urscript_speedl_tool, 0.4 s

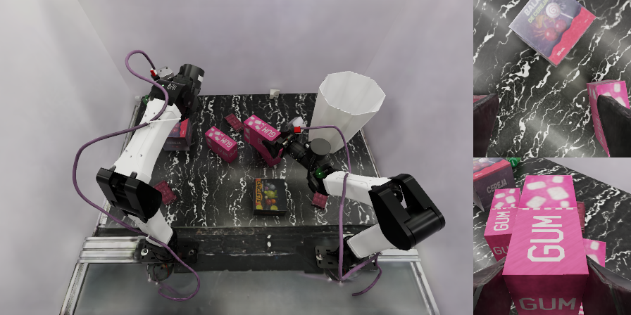R 107 652 474, -69 -2 72, 72 3 69, 54. L -215 565 509, -48 66 58, 79 3 62, 92. Camera 850, -2 86 51, 100 2 0

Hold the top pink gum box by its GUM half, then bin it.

speedl(in_tool([-0.027, -0.144, 0.047, -0.04, -0.03, -0.02]), a=5) # right
rq_move(219) # right
speedl(in_tool([0.001, -0.001, -0.002, 0.00, 0.00, 0.00]), a=5) # left
rq_move(0) # left
